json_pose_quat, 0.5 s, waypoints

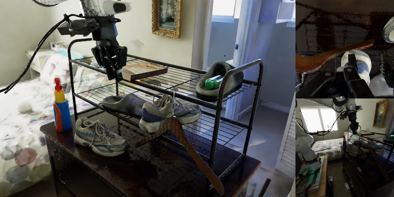R 492 -85 372, 15 -9 -98, -7 99 -10, 34. Camera 112 -642 576, 63 68 -38, 73 -68 0
{"arm": {"position": [0.492, -0.085, 0.372], "rotation": [0.072, -0.038, 0.995, -0.048], "gripper": 0.034}}

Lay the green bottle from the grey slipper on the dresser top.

{"arm": {"position": [0.645, -0.247, 0.435], "rotation": [0.164, -0.079, 0.983, 0.006], "gripper": 0.033}}
